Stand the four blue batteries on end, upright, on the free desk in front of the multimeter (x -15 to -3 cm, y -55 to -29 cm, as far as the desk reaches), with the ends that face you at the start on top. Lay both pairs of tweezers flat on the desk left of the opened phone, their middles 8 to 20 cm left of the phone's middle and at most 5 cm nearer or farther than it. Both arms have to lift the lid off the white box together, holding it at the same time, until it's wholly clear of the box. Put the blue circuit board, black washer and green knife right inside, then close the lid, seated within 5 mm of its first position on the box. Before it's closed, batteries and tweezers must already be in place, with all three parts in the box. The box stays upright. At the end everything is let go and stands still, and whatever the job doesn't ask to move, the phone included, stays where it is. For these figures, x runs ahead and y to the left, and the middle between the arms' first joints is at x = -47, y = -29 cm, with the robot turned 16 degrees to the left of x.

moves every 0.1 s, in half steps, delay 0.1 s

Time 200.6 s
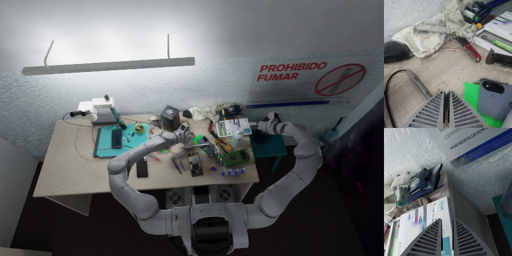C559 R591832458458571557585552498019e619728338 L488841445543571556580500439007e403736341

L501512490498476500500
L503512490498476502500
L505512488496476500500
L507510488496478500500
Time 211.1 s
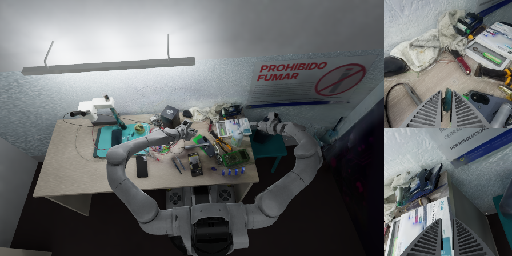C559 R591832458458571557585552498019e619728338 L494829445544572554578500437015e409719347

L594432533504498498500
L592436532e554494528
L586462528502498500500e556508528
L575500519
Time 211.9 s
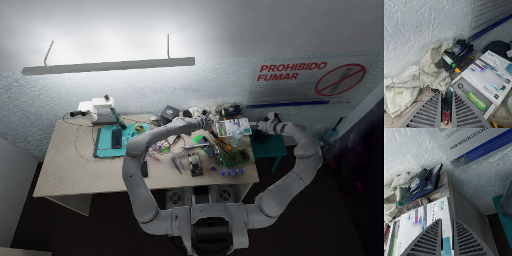C559 R591832458458571557585552498019e619728338 L522817456542570557580500440015e429718356

L553542518
L553542516498500502500
L553544516
L551544514e572536501
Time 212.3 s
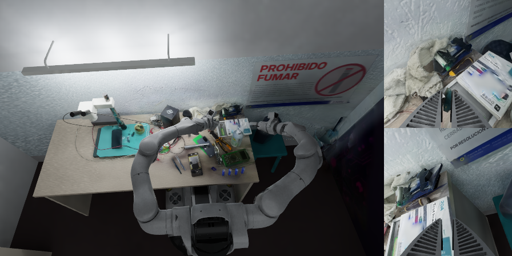C559 R591832458458571557585552498019e619728338 L532824461542571557581500441015e442723359

L547548511e574538497
L536550502
L524544500
L512536501
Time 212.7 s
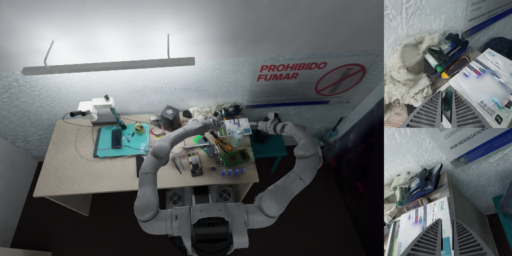C559 R591832458458571557585552498019e619728338 L539833463541572556581500441015e455729358

L506534498
L502526500
L502518500
L502510500500502500514
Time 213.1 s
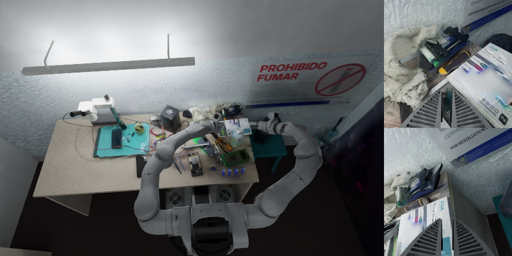C559 R591832458458571557585552498019e619728338 L540838463541572556581499441015e459732357

L500506500500502500509
hold
hold
hold
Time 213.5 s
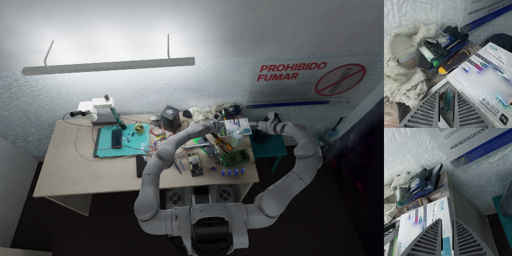C559 R591832458458571557585552498019e619728338 L540839463542572555580499440025e460732357

hold
L500488500500498500500
L502474500498496498500
L508472497493486487495
L507480492489476481495e462516501
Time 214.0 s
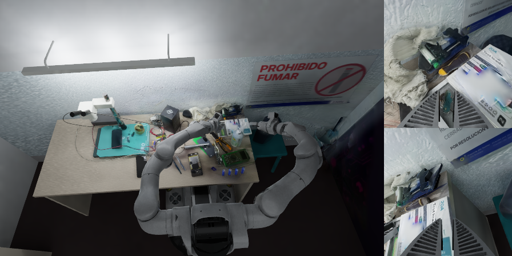C559 R591832458458571557585552498019e619728338 L540836463542572556582497443023e458732358

L507492488488474477500e462530499
L507506482486474477500
L509502487486472477500
L511498489488472477500
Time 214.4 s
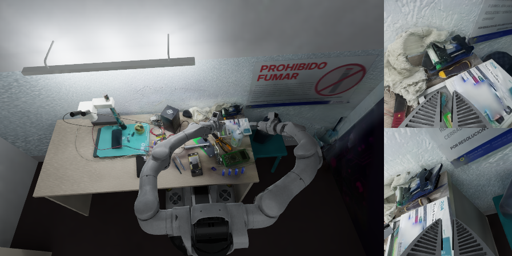C559 R591832458458571557585552498019e619728338 L542833462542570558589480460019e452736357

L511498489488474477500
L511498489488474475500
L509498491488474477500
L507500490489478481500
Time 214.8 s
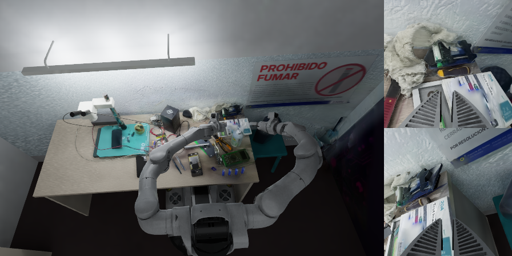C559 R591832458458571557585552498019e619728338 L544832460542568560590463479019e448742356

L507498490491482485500
L507498492491482485500
L509496493491480483500
L509498493491482483500e495534488
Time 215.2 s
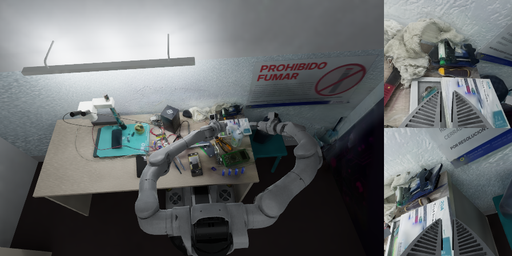C559 R591832458458571557585552498019e619728338 L545831459541567562588452494019e447746355

L509500493495490490500e497524490
L505506492
hold
hold
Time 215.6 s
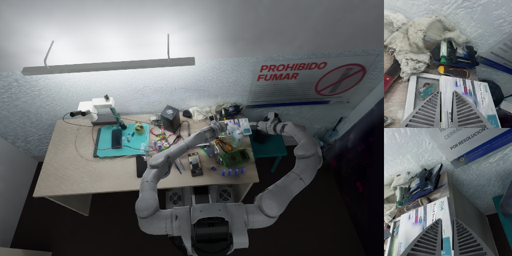C559 R591832458458571557585552498019e619729338 L546831458541567562585447501019e446750353

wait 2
R500508500 L502510500
R498516500 L504518500
R496516500 L504520500
R494514502 L504516500
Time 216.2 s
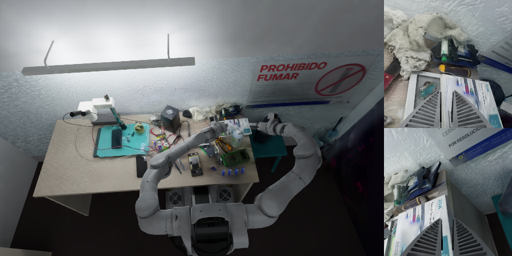C559 R591834458458571556586552498019e619729338 L546833458541567562585447501019e447750353

R492512503 L504516500
R494508504 L504510500
R496504502 L504506502
R494500502 L504502502
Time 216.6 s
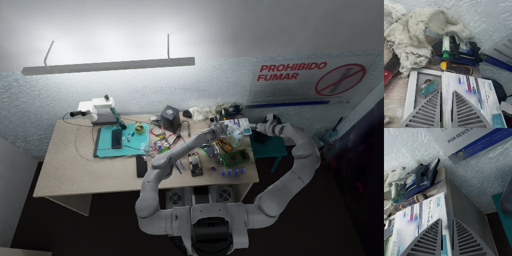C559 R590837458458571556586552498019e618731339 L547836458541567562585447501019e449751353

R490500501 L506502502
R490500501 L508500503
R492496503 L510498503
R492494503 L510496503
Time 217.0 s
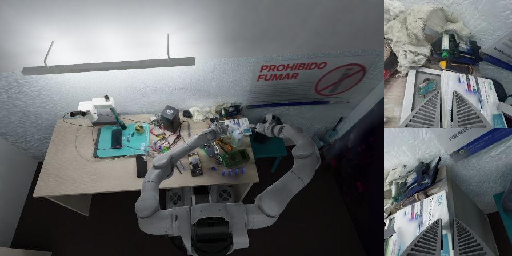C559 R589837457458571556586552498019e618731339 L548837458541567562585447501019e450751353

R496494506502502502495 L506496502500502500495
R496494504502502502495 L506496500500502500495
R494496504500500502495 L506496498500502500495
R494496502500500502495 L508498497500502500495
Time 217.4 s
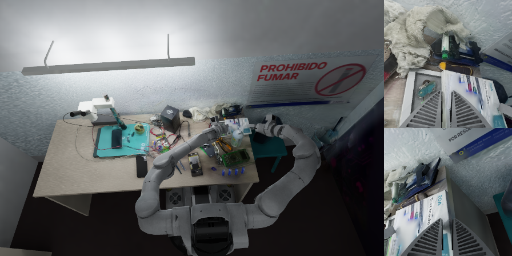C559 R589837458459571557586552497016e619730338 L548836459540567562585447502015e451751353

R492496501500500502495 L506498496500502500495
R492498499500500502495 L506498496500502500495
R492498501500498502495 L508496497500502500508
R494496502 L508496497
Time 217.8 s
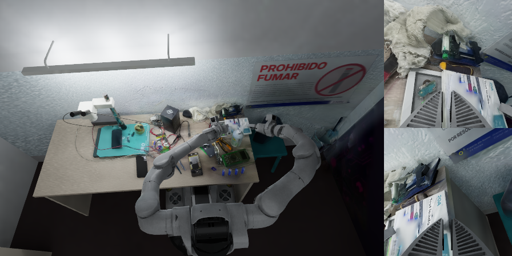C559 R589837458459571557586552497013e619730338 L548837459540567562585448502014e451750353

R492492499 L508490497
R490488497 L508484497
R490484497 L508480497
R492484497 L510480497
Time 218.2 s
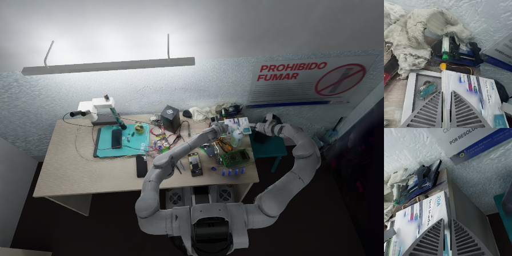C559 R589835459458571557585552497011e619730338 L547835459539567563586449502014e451750353

R494482496 L512478495
R494480496 L512474495
R494486496 L512480495
R494494496 L512490495
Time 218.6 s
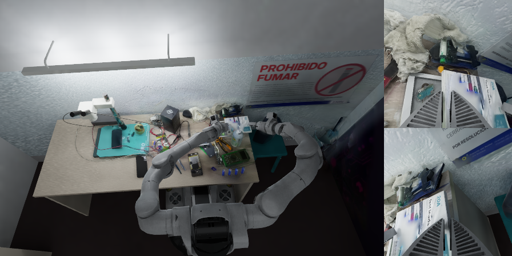C559 R589832459458570557585552498010e619728338 L547832459539567563586449502014e450749354

R494502494 L513494493
R494502494 L513494493
R494502494 L513494493
R494502496 L513496493
R494502496 L513496493
R494502494 L512496495
R482502493 L501494492
R470504492 L489494491
R474500494 L493494491
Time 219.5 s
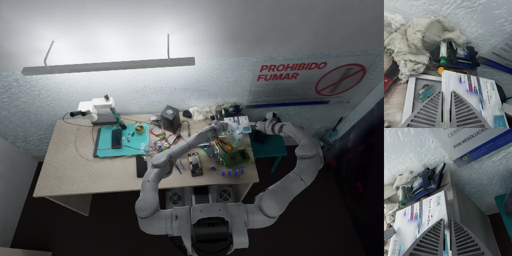C559 R588832458458571557585552497010e620728337 L546831459539567563586449501013e448749354

R474498496 L493498489
R468498496 L489498487
R464498496500502502500 L483500489
R472496498 L491498489
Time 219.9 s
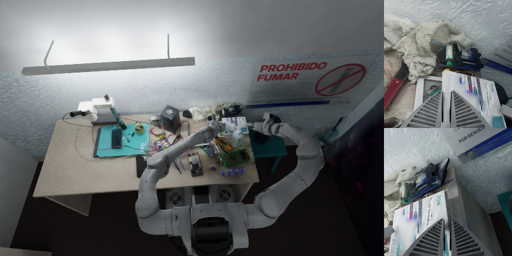C559 R583833457459571557586552497010e620727337 L541831459539567563586449501013e443750353

R472498498 L491500489498504496500
R468500498 L487502489
R464500498 L483504489
R476496500 L495500492
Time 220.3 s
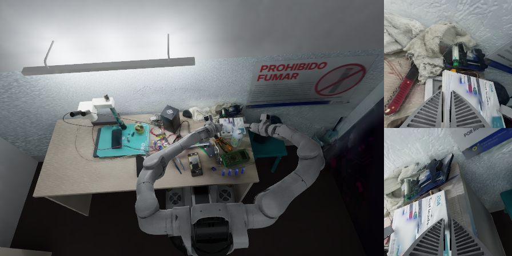C559 R578834456459571557585552496010e621727336 L536832458540567563586448501013e438751352

R478498500e502508494 L495502492
R474500500e502510494 L493504489
R477510490 L497504490
R482512493 L503504492
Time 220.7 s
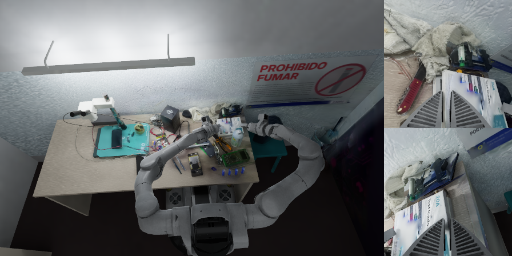C559 R575833456459571557585552496009e621728336 L533833457540567562585448501013e435752351

R486510497 L505504492
R488512497 L507508492
R490512497 L509510493
R490508499 L510508495
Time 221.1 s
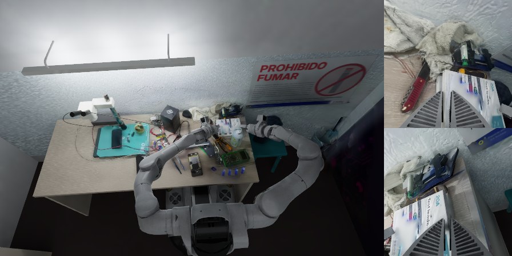C559 R574836456459571557585552496009e620729336 L532835457540567562585448501013e434752351

R492506499 L510506495
R492504497500500502510 L512502495500504500514
R492500499500500502510 L512500495500504500505
R492500499500500500507 L508500495e500510496
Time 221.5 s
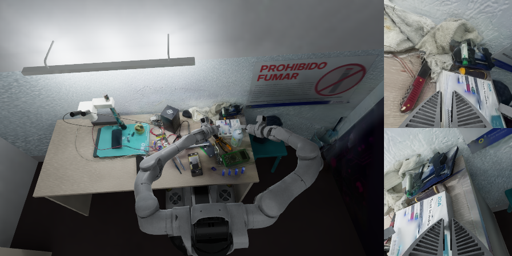C559 R573837456459571557585552496014e620729337 L532836457541567562585447501020e435753351

R496500500 L504502494e498510496
R496500498 L507504490
L506502494
L506500494
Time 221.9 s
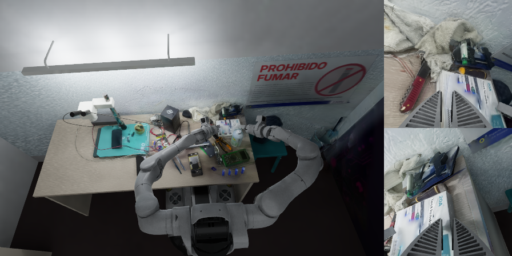C559 R573837456459571558585552496018e620729337 L532836457541567562585448500018e435754351

R502500500 L502500494
R506500500 L496500494
R510498501 L494500496
R512500499 L490498497
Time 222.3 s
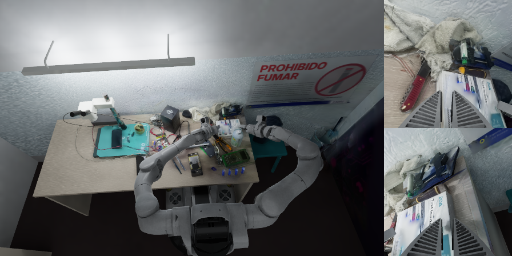C559 R573836456459571558585553496018e620729336 L532835456541567562585448500018e434754350

R514496499 L490494497
R514490499 L488488497
R514480501 L492478499
R512474499 L494470502
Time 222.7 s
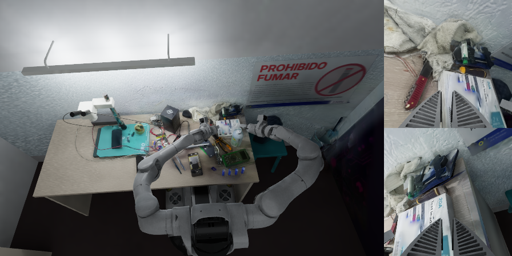C559 R574834456458570558585553497018e621729336 L531834456542567561585448500018e432753350

R508484497 L496476504
R506496496 L498488504
R506504496 L498496502
R506506496 L498494502
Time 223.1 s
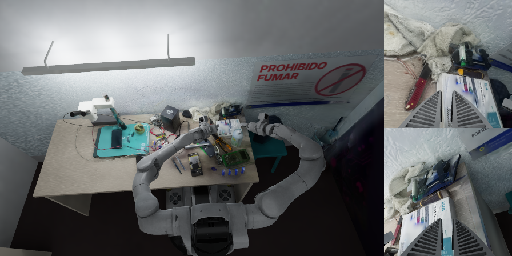C559 R575831457458570558585553497018e621727335 L530832456542567561585448500018e431752350

R506506496 L498494502
R506504496 L498496502
R504502498
hold
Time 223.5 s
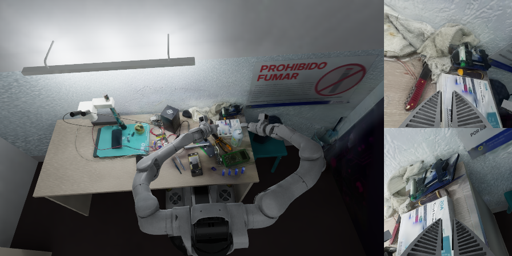C559 R575832456459571557585552497018e621727335 L530831456542567561585447500018e430752350

hold
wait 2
R504484494500500500523 L494484498500500500522
R509468491500500500523 L488468493500500500522
R511442487502500502513 L483446491500500500512
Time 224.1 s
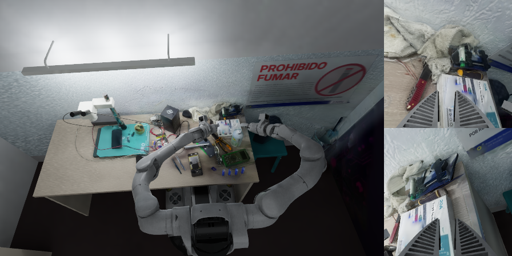C559 R576830455459571557585552496032e622726334 L529829455542567561585448500033e429752350

R515428481 L477432488
R509448491 L484454495
R500474502 L494486500
R498496500
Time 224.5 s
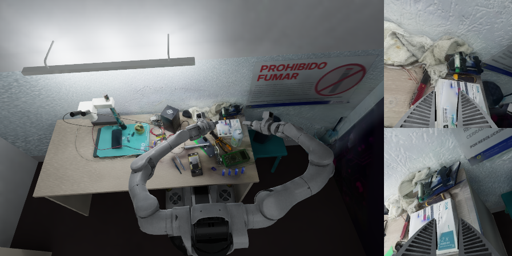C559 R579821452459570558585553497039e625723329 L526820454541567561585448500039e424749349

hold
hold
hold
hold
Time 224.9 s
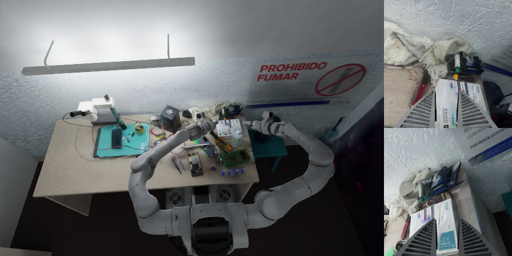C559 R579820452459570558585553497039e626723328 L526820454541567561585448500039e424749349

hold
hold
hold
hold
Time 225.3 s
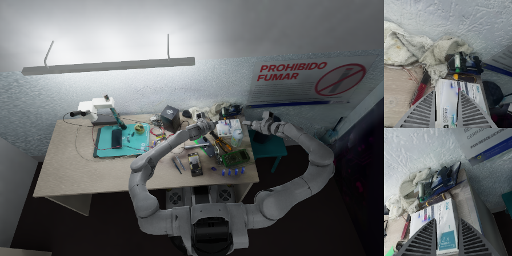C559 R579820452459570558585553497039e626723328 L526820454541567561585448500039e424749349

hold
hold
hold
hold
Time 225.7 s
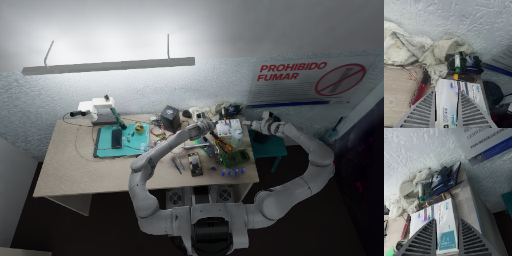C559 R579820452459570558585553497039e626723328 L526820454541567561585448500039e424749349

done
